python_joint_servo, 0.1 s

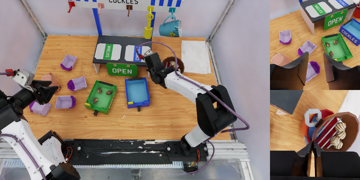R joints 30 93 60 -18 31 -18, 377 -200 106, 71 -17 -68, 36 -74 56, 4. L joints 44 37 45 -46 71 37, 214 295 259, 84 -50 -21, -52 -86 -1, 35. Camera -112 -39 855, 46 -1 -89, 0 -100 2
right.servo_j([0.518, 1.623, 1.040, -0.316, 0.536, -0.315])
right.gripper.move(0.004)
left.servo_j([0.766, 0.651, 0.794, -0.808, 1.237, 0.651])
left.gripper.move(0.035)

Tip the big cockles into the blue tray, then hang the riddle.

right.servo_j([0.528, 1.600, 1.051, -0.313, 0.564, -0.304])
right.gripper.move(0.000)
left.gripper.move(0.036)
